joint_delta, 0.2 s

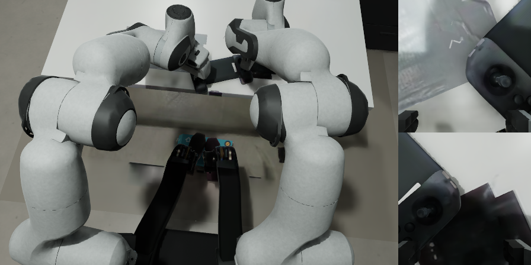R joints 2 36 -1 -95 1 131 -15, 684 -232 41, -1 0 -100, 88 -48 -1, 78. L joints -11 32 -10 -103 7 134 50, 614 27 41, 0 -1 -100, -49 -87 1, 78. Camera -32 -31 981, 40 0 -92, 2 -100 1

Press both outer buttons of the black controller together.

R501503500487500519501500 L499505502491503514498500
